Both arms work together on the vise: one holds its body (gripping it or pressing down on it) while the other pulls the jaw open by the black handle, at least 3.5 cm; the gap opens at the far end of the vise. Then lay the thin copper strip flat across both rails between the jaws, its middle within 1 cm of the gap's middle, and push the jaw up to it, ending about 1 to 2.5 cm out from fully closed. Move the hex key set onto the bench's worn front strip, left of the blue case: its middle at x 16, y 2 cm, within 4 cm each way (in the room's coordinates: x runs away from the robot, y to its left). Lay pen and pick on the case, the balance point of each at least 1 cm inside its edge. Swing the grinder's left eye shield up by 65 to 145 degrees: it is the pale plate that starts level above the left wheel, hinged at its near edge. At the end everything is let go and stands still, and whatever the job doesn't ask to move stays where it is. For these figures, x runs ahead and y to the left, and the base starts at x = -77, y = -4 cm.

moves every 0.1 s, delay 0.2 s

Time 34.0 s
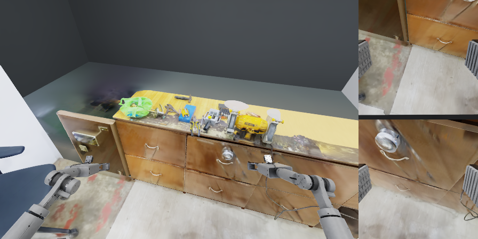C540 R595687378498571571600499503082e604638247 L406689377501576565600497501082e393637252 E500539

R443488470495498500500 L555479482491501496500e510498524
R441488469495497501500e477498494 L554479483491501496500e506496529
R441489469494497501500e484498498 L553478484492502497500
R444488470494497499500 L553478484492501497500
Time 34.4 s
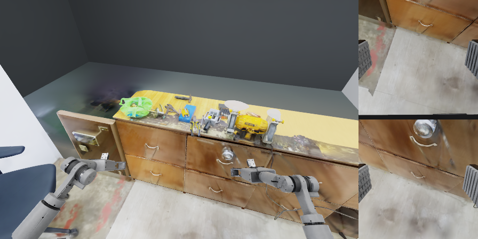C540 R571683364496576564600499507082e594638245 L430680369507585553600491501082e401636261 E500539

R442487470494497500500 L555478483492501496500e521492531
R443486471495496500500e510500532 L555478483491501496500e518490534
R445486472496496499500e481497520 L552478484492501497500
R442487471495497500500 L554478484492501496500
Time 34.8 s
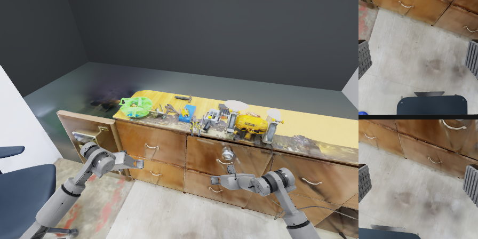C540 R545677350495582557599498512082e590637251 L456670360513591539599485502082e412632275 E500539

R440488470494496500500 L550481485492501496500e521485529
R442487470494497500500e477491535 L544482488493500497500e511484531
R442486469494497500500e485488553 L527488493496501499500
R443485473495496499500 L514493496499501499500
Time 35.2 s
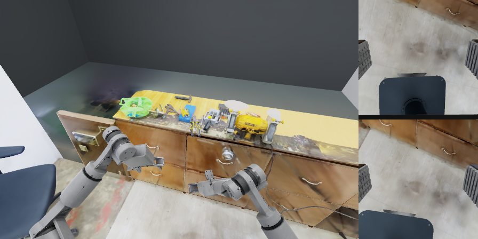C540 R522672338493587550599500515082e581634261 L476663353519594528598480503082e420628285 E500539

R450487477496496499500 L505498497e491496511
R457489480497497500500e480473554 Le483495515
R473493486e487479539 L495501502
R486494495499498499500 L497501501
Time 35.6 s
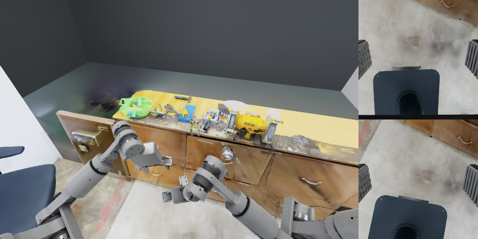C540 R500667327491590543598501519082e573627280 L481661352520595526598479502082e420625290 E500539

R493498496 L498501500e491497507
R498500497e499497505 L498501500e491497507
R500501498e501498505 L497501502
hold
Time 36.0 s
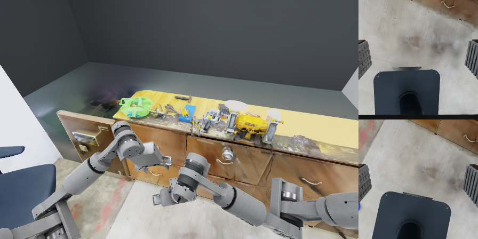C540 R497666325490590542598501521082e570622288 L480661352519595526598479503082e417624293 E500539

R501500498
R501500498
hold
B504502496
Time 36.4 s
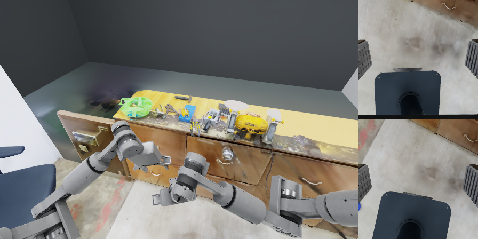C540 R497666326491590542598500521082e570622289 L480662352519595526598479503082e417624293 E500539

B509504493
B513506491
B516507489
B516508489
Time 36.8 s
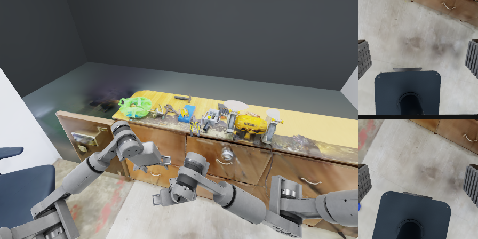C540 R497666327491590542598500520082e570622290 L480662354520595526598479502082e416624295 E500539

B516508489
B516508488
B516508488
B516507488
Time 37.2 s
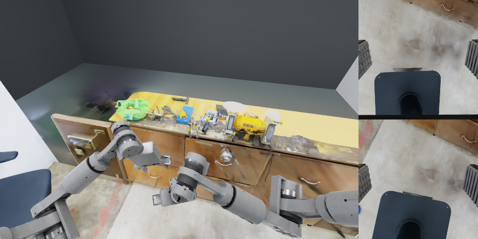C539 R494664334492590542598500520082e567619296 L477659361520595526598479502082e413622303 E500539

B516507488
B516507489
B516508488
B516508488
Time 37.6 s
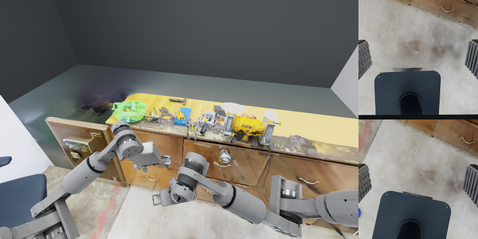C539 R494659334492590542598500519082e567615296 L477655361520595526598479501082e413617303 E500539

B517508488
B517508488
B517508488
B516508488
